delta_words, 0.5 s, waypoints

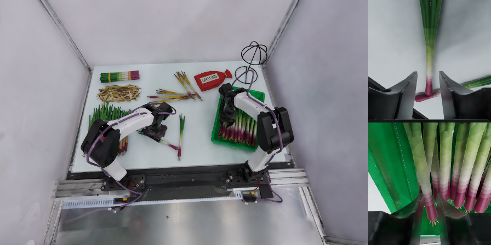R 210 908 451, 4 99 10, 96 -1 -26, 19. L -132 911 376, -16 98 7, 45 1 89, 34. Camera 963, -1 89 45, 100 1 0

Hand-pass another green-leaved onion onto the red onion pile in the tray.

R left 1 up 33 away 4 tipaway 1 tipleft 1 close 1 L left 1 down 28 away 3 cw 1 close 1
